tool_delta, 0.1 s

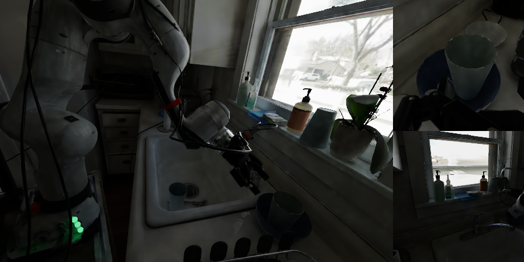R 262 359 399, 68 47 -56, -64 1 -77, 87. Camera 506, 5 42 91, 99 -11 0

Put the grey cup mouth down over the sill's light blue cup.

R504494500502500498501
